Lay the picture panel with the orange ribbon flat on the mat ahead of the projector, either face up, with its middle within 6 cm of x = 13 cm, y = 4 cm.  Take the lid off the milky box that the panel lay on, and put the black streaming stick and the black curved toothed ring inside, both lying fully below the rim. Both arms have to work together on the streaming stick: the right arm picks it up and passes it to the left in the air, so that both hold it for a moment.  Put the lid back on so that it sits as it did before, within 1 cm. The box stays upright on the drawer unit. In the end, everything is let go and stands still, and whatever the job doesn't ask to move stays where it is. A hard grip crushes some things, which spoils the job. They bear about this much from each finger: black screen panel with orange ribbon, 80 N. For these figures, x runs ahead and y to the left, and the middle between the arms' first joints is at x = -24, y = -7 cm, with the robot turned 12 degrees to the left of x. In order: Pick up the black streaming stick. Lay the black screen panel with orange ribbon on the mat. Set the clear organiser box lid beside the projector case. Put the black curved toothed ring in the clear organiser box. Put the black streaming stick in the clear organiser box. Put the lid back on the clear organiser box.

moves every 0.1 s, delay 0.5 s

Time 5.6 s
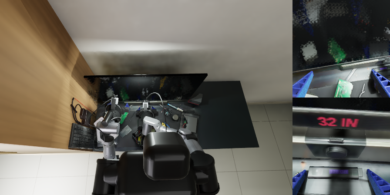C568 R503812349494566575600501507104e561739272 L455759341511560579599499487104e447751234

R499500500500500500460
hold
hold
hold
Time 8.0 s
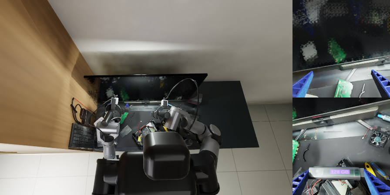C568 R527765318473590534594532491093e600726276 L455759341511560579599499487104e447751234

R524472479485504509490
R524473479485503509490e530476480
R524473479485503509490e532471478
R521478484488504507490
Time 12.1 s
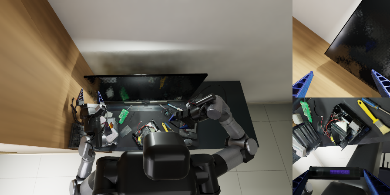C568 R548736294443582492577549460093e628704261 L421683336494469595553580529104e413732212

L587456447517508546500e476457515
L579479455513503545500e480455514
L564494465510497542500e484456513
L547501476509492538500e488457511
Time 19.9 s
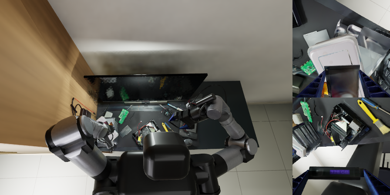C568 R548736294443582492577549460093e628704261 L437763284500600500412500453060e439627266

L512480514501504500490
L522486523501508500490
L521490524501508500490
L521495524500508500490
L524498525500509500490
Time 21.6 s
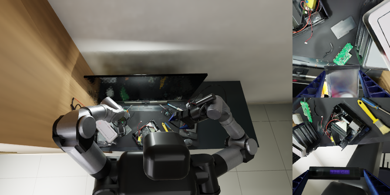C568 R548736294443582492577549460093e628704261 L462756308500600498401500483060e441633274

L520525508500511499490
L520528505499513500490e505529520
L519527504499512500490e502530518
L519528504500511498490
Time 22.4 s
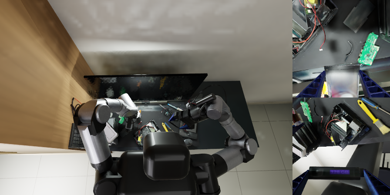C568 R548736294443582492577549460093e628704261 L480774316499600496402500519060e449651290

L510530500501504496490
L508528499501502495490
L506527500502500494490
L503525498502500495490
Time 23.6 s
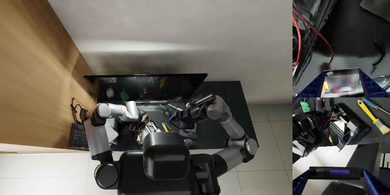C568 R548736294443582492577549460093e628704261 L490805317511599500408510538061e442684297

L501506498
L501506499
L500505500
L500503500e496508497
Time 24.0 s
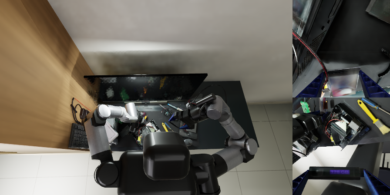C568 R548736294443582492577549460093e628704261 L490808318512599501408511539061e440689296

Le495507497
hold
hold
hold
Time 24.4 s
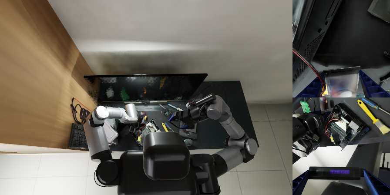C568 R548736294443582492577549460093e628704261 L490810317513599501408512538060e438692295

L500500500500500500514
L500500500500500500510
L500500500500500500509
hold
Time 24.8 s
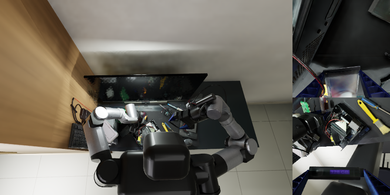C568 R548736294443582492577549460093e628704261 L490811317513599501408512538060e437694295

hold
hold
L501487500
L500475500
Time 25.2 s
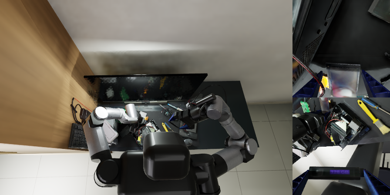C568 R548736294443582492577549460093e628704261 L490811317513599501408512538070e437694295

L502461502
L501454501
L499448503501499501510
L496446503501498503510
L495444505501498503516
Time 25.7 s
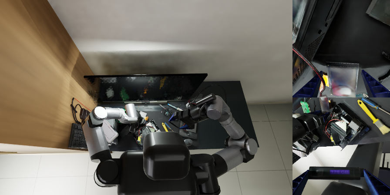C568 R548736294443582492577549460093e628704261 L490806317513599501408512538070e435690294

L495444506501498502511
L495445506502498502515
L495447505502498503510
L496459504501498502510
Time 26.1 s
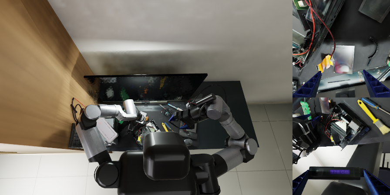C568 R548736294443582492577549460093e628704261 L488786318510599501407509535079e431677293

L498470504501499501505
L499485502
L501494502
hold
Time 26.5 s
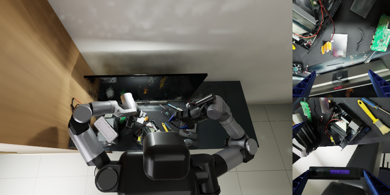C568 R548736294443582492577549460093e628704261 L485764320506600503405505532098e428665289

hold
L499500499e501498500
L496501496499499501500e502496499
L492503492498499503500e503493498
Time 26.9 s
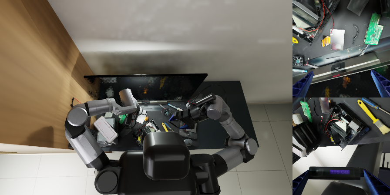C568 R548736294443582492577549460093e628704261 L485757321505600504405504531103e427660287

L489504489498498503500e504489497
L485505486498496504500e504485495
L479505484497495505500e504482493
L474504482497494505500e505479491
L470503481497491505500e504477488
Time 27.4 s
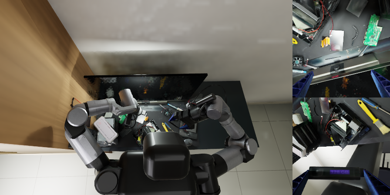C568 R548736294443582492577549460093e628704261 L483757320503600503405502530103e427658286

L466501480497489506500e504476486
L464499480498487506500e504475484
L463497479499484505500e503475481
L462495478499482504500e502475479
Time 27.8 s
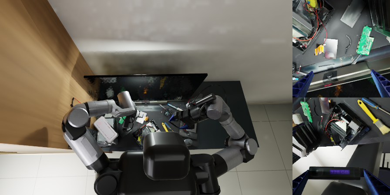C568 R548736294443582492577549460093e628704261 L475759314497600499403498523103e429651283

L463493478500481503500e502476477
L466492479501480502500e501477475
L469491479502479500500e500479474
L473491481502479499500e500481474
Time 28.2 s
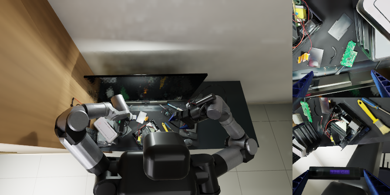C568 R548736294443582492577549460093e628704261 L461759306491599495400491503103e430642277

L477491482503479499500e499484474
L481491483504479498500e499486475
L485492484503480497500e498488476
L488494487503482497500e498491479
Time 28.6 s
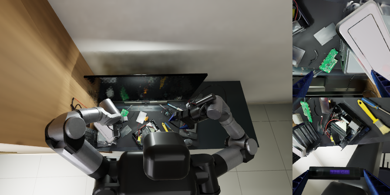C568 R548736294443582492577549460093e628704261 L447756298490599493404489475103e431633268

L491495490504485497500e498493481
L494496491503488497500e498495484
L497497493502491498500e498497489
L499499496501495499500e499498494
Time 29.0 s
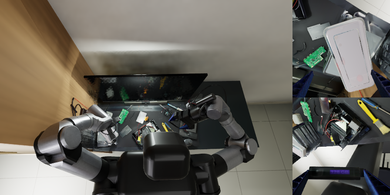C568 R548736294443582492577549460093e628704261 L439752292495600496416494447103e430627258

L500500498e500499498
hold
hold
hold
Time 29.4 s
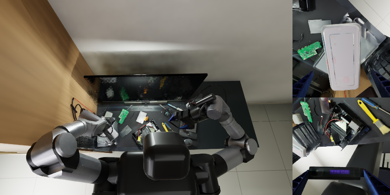C568 R548736294443582492577549460093e628704261 L436750289499600500426499432103e429624252

hold
L502509497
L504519495
L505524492
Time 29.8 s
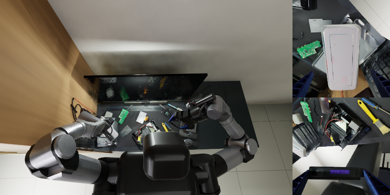C568 R548736294443582492577549460093e628704261 L436750288500600500427500431103e430624252

L504521493
L503518494499499500500
L502514496
L501511496
L501509498
L501508498
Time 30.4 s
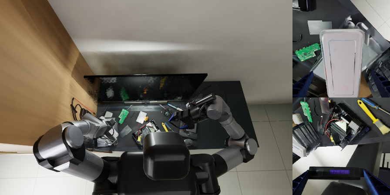C568 R548736294443582492577549460093e628704261 L437758287500600500427500431103e435625260

L500507499
L500507500
L500505501
L500504501
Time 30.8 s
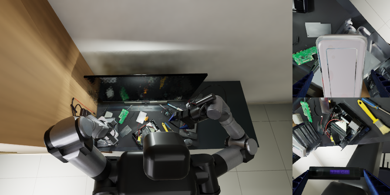C568 R548736294443582492577549460093e628704261 L438763286500600500428500430103e439628267

L500505501
L500504500500500500494
L500501500500500500494
L500500500500500500488
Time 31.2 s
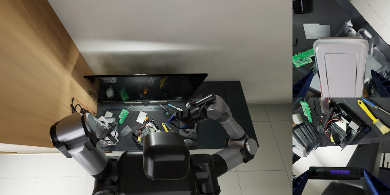C568 R548736294443582492577549460093e628704261 L438765286500600500428500430103e442629270

L500500500500500500488
L500500500500500500488
L500500500500500500488
L500500500500500500494
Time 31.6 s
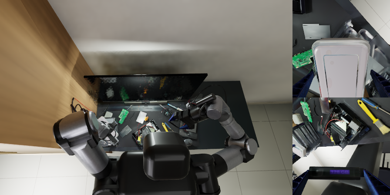C568 R548736294443582492577549460093e628704261 L438766286500600500428500431098e443630272

L500500500500500500494
L500500500500500500494
L500500500500500500504
hold
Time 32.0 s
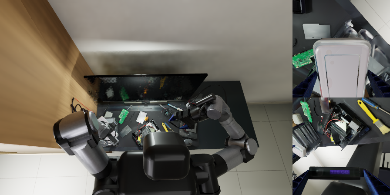C568 R548736294443582492577549460093e628704261 L438766286500600500428500431089e443630272

hold
L500488500
L500476500
L512475505501507500500
L522479507500514500500
L529488508499518500500e498497493
L531496510500518500500
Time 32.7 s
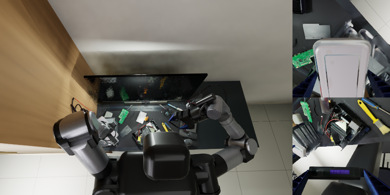C568 R548736294443582492577549460093e628704261 L438765285500600499428499430089e441629269

L531500509500519500500
L530500508499519500500
L529501507499519500500
L528502507500519500500
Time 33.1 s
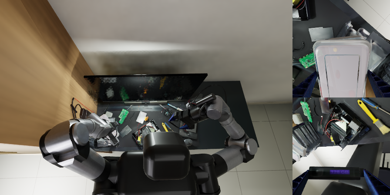C568 R548736294443582492577549460093e628704261 L445756287499600499418498443089e438625262

L525504504499519501500e504508514
L524506503499519501500e501510515
L525508501499518500500
L523509499499518500500
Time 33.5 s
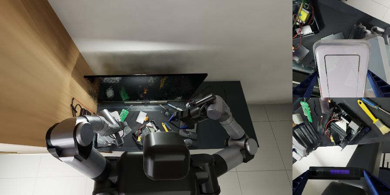C568 R548736294443582492577549460093e628704261 L457757290499600498406498467089e441626265

L520510498499519500500
L519511497499519500500e504512516
L518513495499519500500e503514517
L518514493499518499500
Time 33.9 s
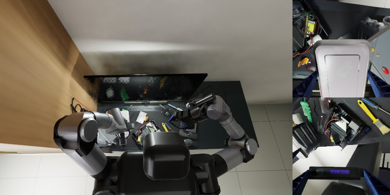C568 R548736294443582492577549460093e628704261 L467759290496600497400496494089e445629271

L516515493499518500500
L515515492499518501500e509516516
L515515493499519500500e503519517
L517515492499518499500
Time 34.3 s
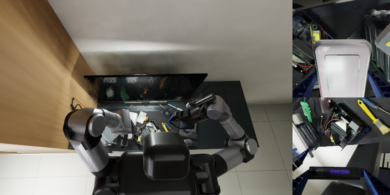C568 R548736294443582492577549460093e628704261 L475763289495600498403496522089e450633277

L516515492499518500500
L516515492499518501500e491531520
L516518492499518500500e485542523
L518521491498518499500
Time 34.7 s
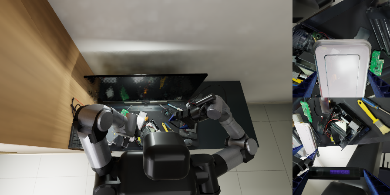C568 R548736294443582492577549460093e628704261 L481770286494600498412496547089e454639283

L513526491498512500500
L509526493499506500500e482556515
L506523493499503499500
L504513496
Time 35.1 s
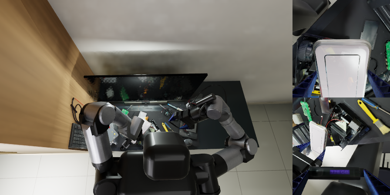C568 R548736294443582492577549460093e628704261 L486776283492600499428495570089e453652291

L502510498e491524501
L502511499e489527501
L502512497
L502509498
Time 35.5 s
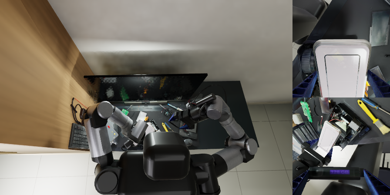C568 R548736294443582492577549460093e628704261 L490786280492600499438496578089e448670297

L501507499e494517499
L501506499
L501505500
L500505501
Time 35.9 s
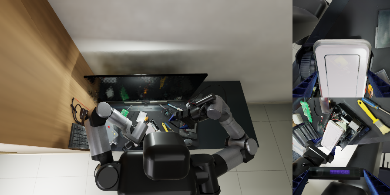C568 R548736294443582492577549460093e628704261 L490790279493600499438496578089e444679297

L500506500e492517497
L500505499e491519496
L501502499
hold
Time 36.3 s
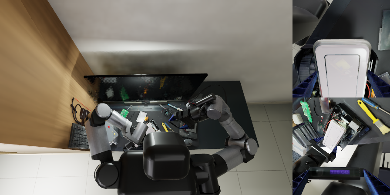C568 R548736294443582492577549460093e628704261 L491793279493600499438496578089e442685297

hold
hold
L500500501500500500515
L500500501500500500515
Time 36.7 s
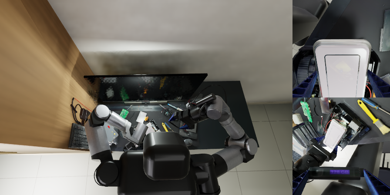C568 R548736294443582492577549460093e628704261 L491794278493600499438497578089e441689296

L500500500500500500510
hold
hold
hold
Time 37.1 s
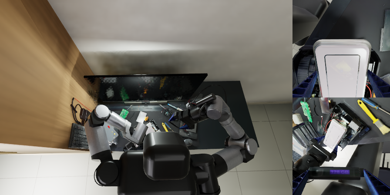C568 R548736294443582492577549460093e628704261 L491794279493600499438497579093e440689296

L500489500
L500477500
L497470513501497499492
L492469524501493499492
L489481532501490499479
L489494535502489498483
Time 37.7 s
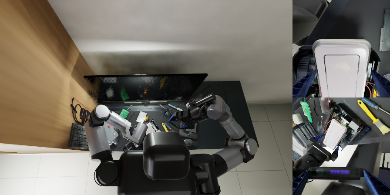C568 R548736294443582492577549460093e628704261 L490793278492600498438497578102e439687296

L487500535502488498491e482499491
L486503533501489499483
L485507533500489499483
L485508532501489498491
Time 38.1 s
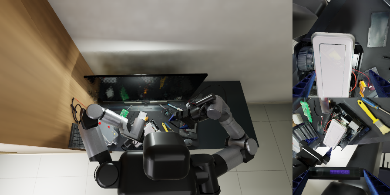C568 R548736294443582492577549460093e628704261 L488782286493600498431497573088e434680294

L484512530501490498484
L484517528501491499485
L482519527501490500491
L484518524500492499485
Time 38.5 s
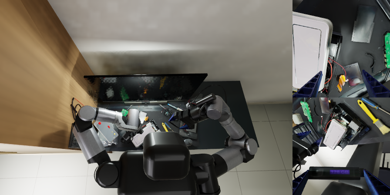C568 R548736294443582492577549460093e628704261 L482784300496600498421498561064e427679291

L487516519500493499486
L489514516500494500493
L491512512500496500500
L493509510500497500500
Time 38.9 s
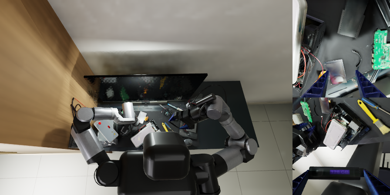C568 R548736294443582492577549460093e628704261 L476789312498600500413498549048e425682290

L496506505
L497505504500498500493
L497505504500498499493
L497505505
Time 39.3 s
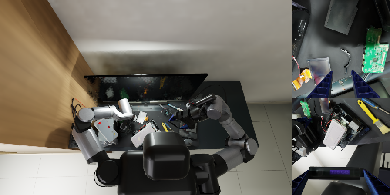C568 R548736294443582492577549460093e628704261 L472795319499600500409499542035e424685290

L497504505501499500500
L498503505
L498504504500499500500
L497504504500498500500
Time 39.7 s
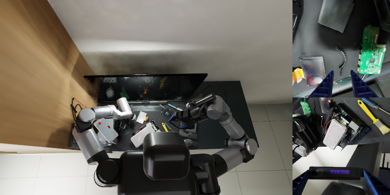C568 R548736294443582492577549460093e628704261 L470797321500600499408500540029e425687290

L499503502
hold
hold
hold
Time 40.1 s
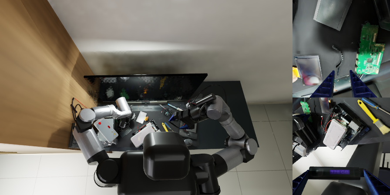C568 R548736294443582492577549460093e628704261 L469798323500600500408500539028e425688290

hold
hold
hold
L501510501500498500500
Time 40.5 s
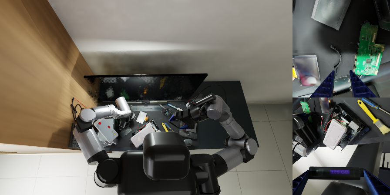C568 R548736294443582492577549460093e628704261 L469799324500600500407500537028e425690290

L502518501500497500500
L501519500499497500500
L500515501
L500512501
L500510500
L500508500500499500500
L500507500
L500507500
